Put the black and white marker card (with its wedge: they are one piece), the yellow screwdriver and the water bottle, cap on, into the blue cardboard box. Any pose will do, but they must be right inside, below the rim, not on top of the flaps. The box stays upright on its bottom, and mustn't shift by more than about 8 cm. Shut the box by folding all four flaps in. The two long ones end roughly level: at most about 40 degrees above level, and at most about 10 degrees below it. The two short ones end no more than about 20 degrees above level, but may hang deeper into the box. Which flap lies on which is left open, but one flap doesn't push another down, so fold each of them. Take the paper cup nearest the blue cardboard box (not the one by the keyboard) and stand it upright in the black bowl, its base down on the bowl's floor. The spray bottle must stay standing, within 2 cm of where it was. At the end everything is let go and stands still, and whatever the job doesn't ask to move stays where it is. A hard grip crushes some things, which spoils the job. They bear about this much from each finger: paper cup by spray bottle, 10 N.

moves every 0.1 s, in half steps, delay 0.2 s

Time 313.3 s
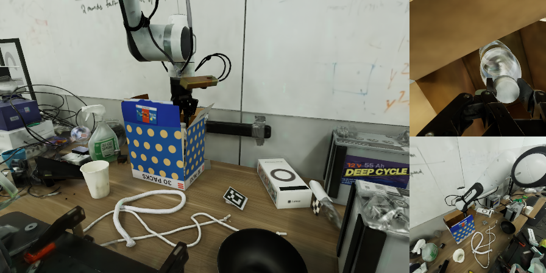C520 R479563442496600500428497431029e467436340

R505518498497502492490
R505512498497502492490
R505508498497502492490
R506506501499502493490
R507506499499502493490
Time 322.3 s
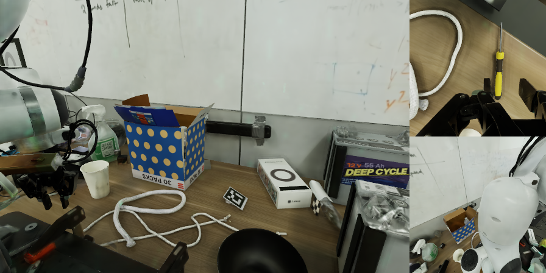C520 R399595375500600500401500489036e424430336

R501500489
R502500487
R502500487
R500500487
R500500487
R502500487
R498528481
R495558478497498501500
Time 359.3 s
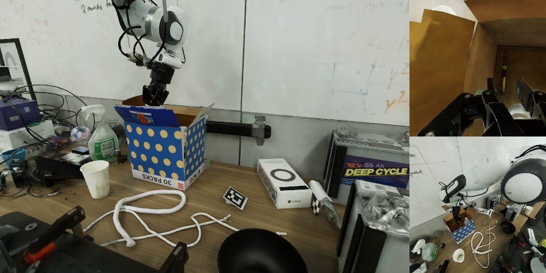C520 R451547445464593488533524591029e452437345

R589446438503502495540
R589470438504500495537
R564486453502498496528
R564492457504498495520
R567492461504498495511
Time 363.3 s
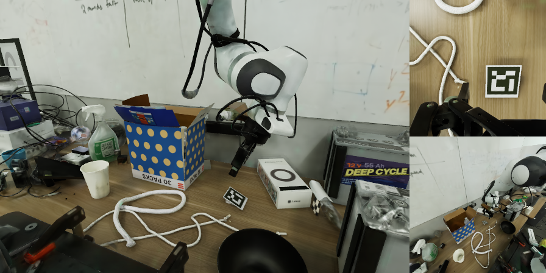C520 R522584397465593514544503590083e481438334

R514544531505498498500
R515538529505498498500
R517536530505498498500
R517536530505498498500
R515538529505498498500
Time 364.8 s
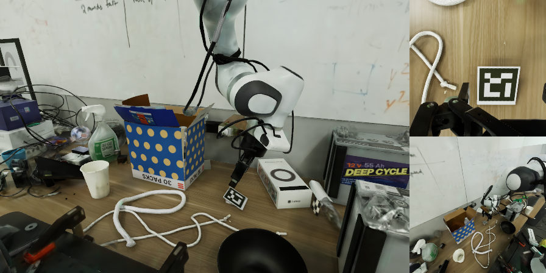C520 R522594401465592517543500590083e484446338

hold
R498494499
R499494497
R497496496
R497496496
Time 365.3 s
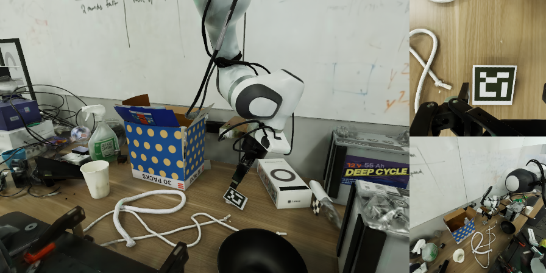C520 R523596402465592517543499590083e485448338

R497496496
R497496496
R497496496
R497496496
R484520497
R475538497498502499500
R473546496
R476554500
R483554503
R487552505
R492542507
R497538512
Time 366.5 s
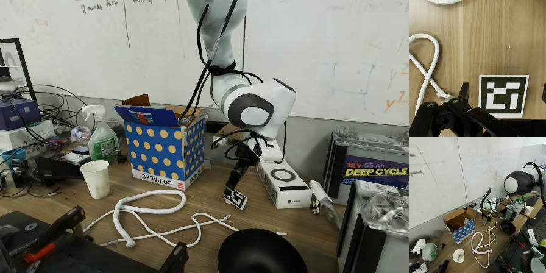C520 R518602401465592516543501590083e485450340

R498532514
R499532515
R500528513
R500526513
R502526514
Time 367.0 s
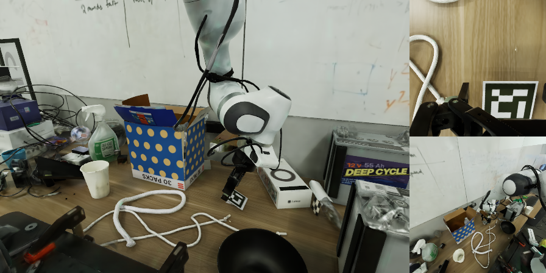C520 R516606401465593516543501590083e486453341

R503524512
R503522512
R503522512
R501520512
R502520510
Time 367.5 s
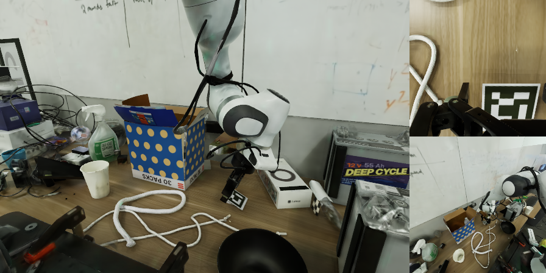C520 R516608402465592516543501590083e486454341

R502520510
R504518511503502499460
R504516511503502499460
R504516511503502499460
R503516508501500498460
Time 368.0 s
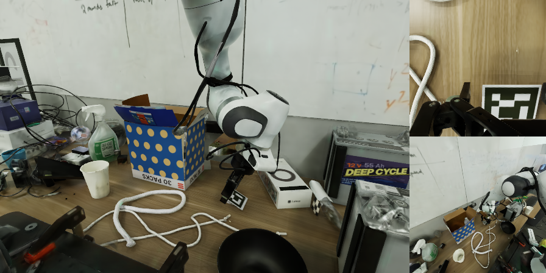C520 R516608402466592516544501590076e486455342

R504516506501500498460
R502516505501500498460
R503516504501500498460
R502516501
R502516501
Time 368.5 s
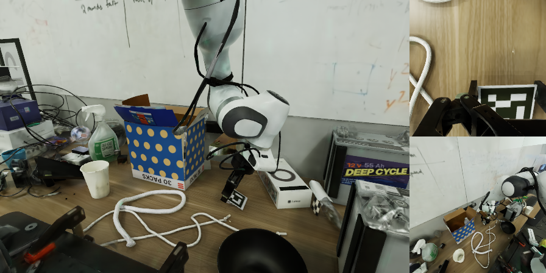C520 R516608403466592517544500590066e486455342

R502516501
R502516501
R502516501
R500516500
R500516500
R500516500
R501516498
R501516498
R501516498
R501516498
R501516498
R501516498
R501516498
R501516498
R501516498
R502484501
R501450503
R497406512496498498490
R493364519494498499490
R484334524489498499490
R477320525487500500490
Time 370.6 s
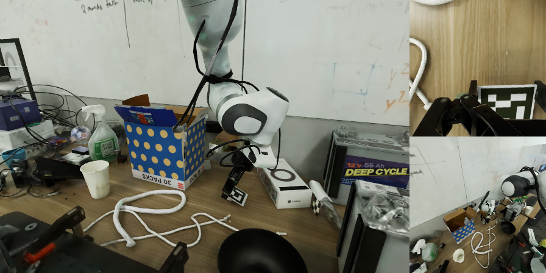C520 R517605406467592518543498590066e484453342

R471320519485500499490
R467326513482500500490
R470334508482500500490
R472338507482500500490
R479338512483500499490
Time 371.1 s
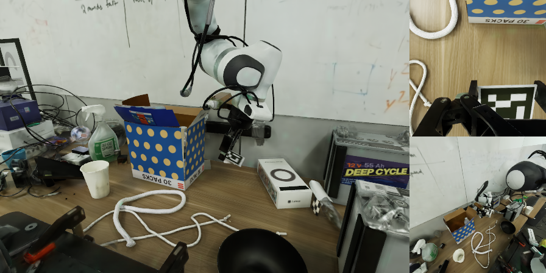C520 R514577418468593515540499591066e475439339

R482340514483500499490
R485340517481502498490
R485342517481502498490
R477350525481502498490
R470356530480500495490
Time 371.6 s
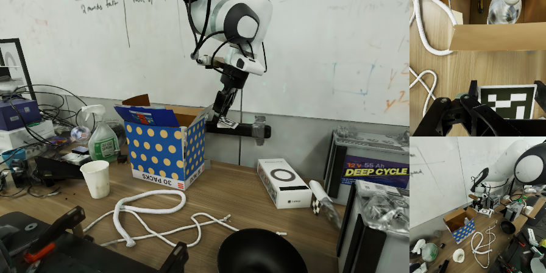C520 R510549426468594509538504592066e469430334

R458390533480502495490
R451420534481502493490
R445444532483502494490
R466468515485504495490
R464484516485504495490
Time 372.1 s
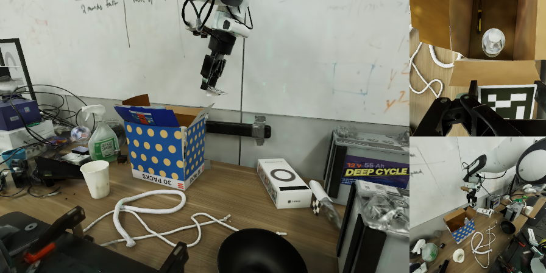C520 R500527437468595504536508593066e465429334

R458492518485504495490
R447494523483504494490
R460492514486504493490
R455492512486504493490
R448492506486504493490
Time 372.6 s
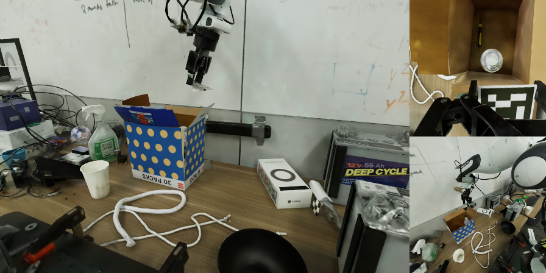C520 R489526444468595500534511593066e462431338

R437492508486504493490
R453490500486504493490
R450492494486504493490
R444494487486504493490
R440496482486504493490
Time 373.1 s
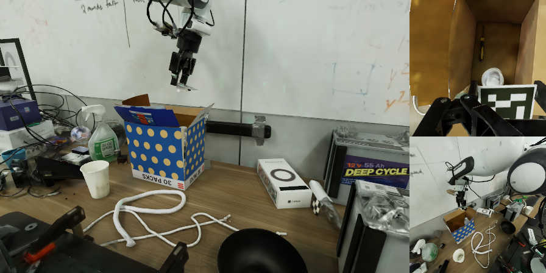C520 R475527449469595497533514593066e457434341

R454494480487504494490
R459494478488504492490
R468494474488504492490
R473494472488504492490
R476494471490506493490
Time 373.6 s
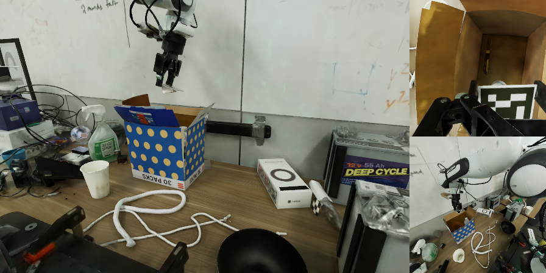C520 R463528451470595494532516593066e453434342

R483494470490506493490
R490494471490506493490
R493492472492506494490
R495492473492506494490
R495490473492506494490
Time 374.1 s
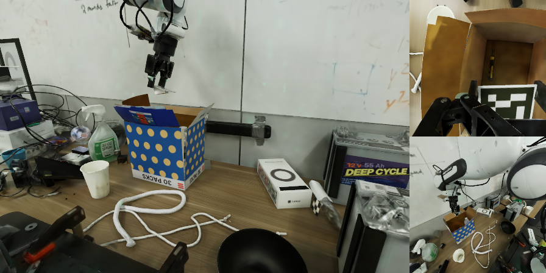C520 R456529450470595492532518593066e451434342

R495490473493506492490
R499490473493506492490
R504490473493506492490
R510488474494506493490
R514488476494506493490
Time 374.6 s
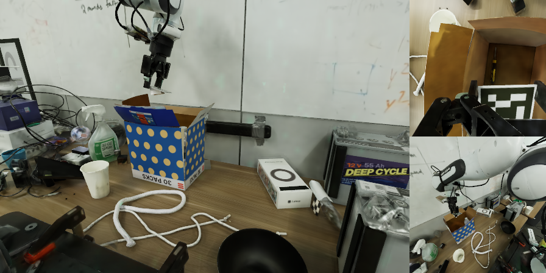C520 R453529450470595491531519593066e450434342

R515488474494506493490
R515488474494506493490
R511486477495504496490
R507486481
R502488486
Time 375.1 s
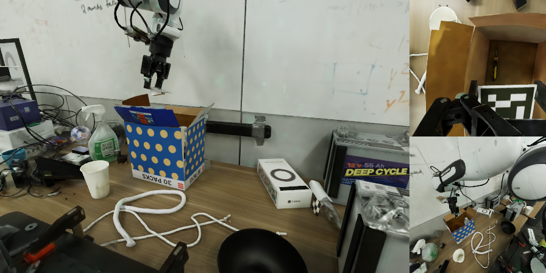C520 R454529449472596490533520592066e450434342

R500494491
R498498495
hold
hold
hold
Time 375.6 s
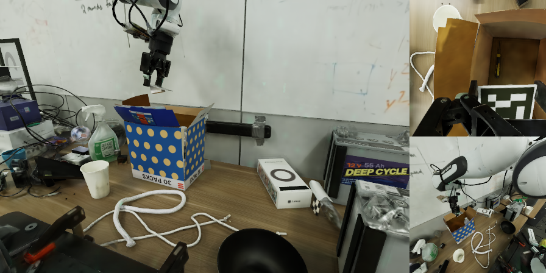C520 R454527447473596489534520592066e450431340

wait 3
R501502503
R500502504
R500502504
R501532507
R500562509500502500490
R502564510
R502582514
R500590513
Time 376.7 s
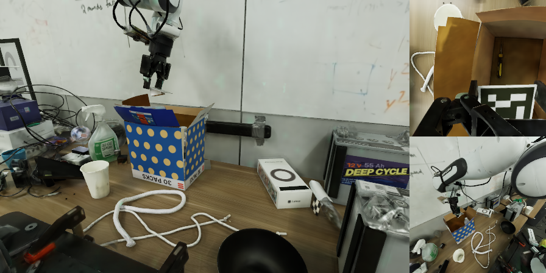C520 R454531446473595488534521591066e450433341

R499594515
R498600513
R498602513505500503490
R497588512507500503490
R497590512507500503490
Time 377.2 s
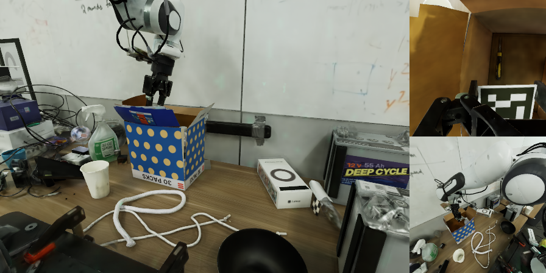C520 R455547447474596487536522591066e450439346

R498590510507500503490
R498576510507500503490
R496582509506500505490
R496588509506498505490
R498568510506498505490
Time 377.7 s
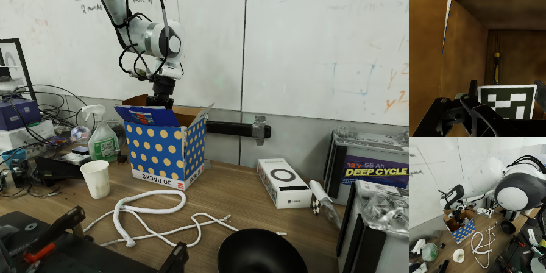C520 R455563447474596487536522590066e450445350

R499574511507498503490
R498578513507500503490
R499586517507500503490
R499594517507498503490
R500594520507498503490
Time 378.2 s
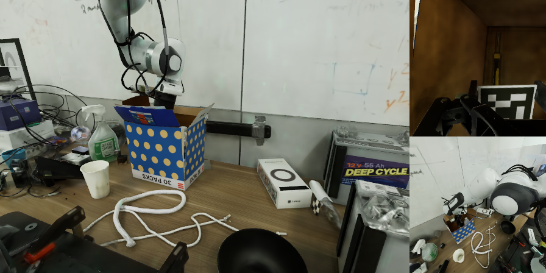C520 R454576445474596487536522590066e451452353

R501586521507498503490
R500568522507500503490
R500556522507500503490
R500546522507498503490
R500540520507498503490
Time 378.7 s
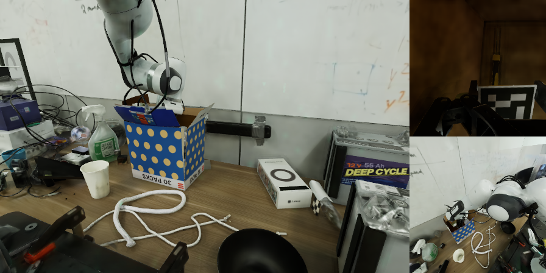C520 R454591445474596487536523590066e451460356

R500534520507498503490
R500530518507498503490
R500528518508500502490
R501526516508500502490
R499524515505500503490
